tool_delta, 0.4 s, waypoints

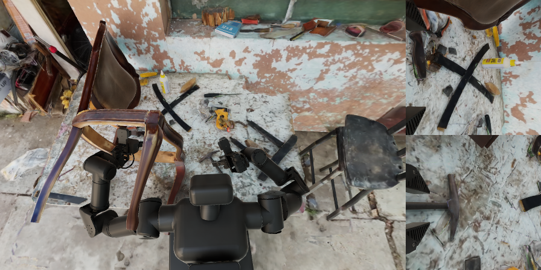R 65 1229 500, -38 85 36, 83 14 54, 45. L -359 1090 609, 16 58 80, 98 2 -21, 108. Camera 1294, -2 88 48, 100 2 0

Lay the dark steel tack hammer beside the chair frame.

R501494502501499500499
